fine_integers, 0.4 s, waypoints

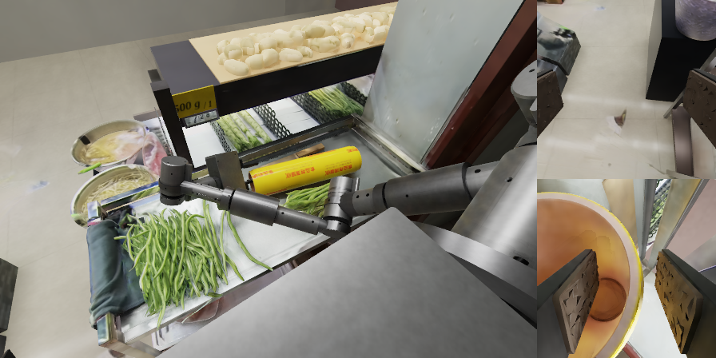R 563 -284 73, 27 -85 -45, 69 -16 71, 35. L 438 454 -15, 79 3 -61, 2 -100 -2, 78. Base. Head -32 49. Camera 74 -32 661, 56 -35 -75, -53 -85 0
56298,-28386,7322,18149,9477,-2156,3515,43829,45449,-1485,-27898,-184,-13796,7768,0,0,0,-5507,8493

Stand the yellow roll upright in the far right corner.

56264,-28850,7193,18149,9477,-2156,2770,43834,45447,-1469,-27904,-187,-13787,7765,0,0,-24,-5481,8484
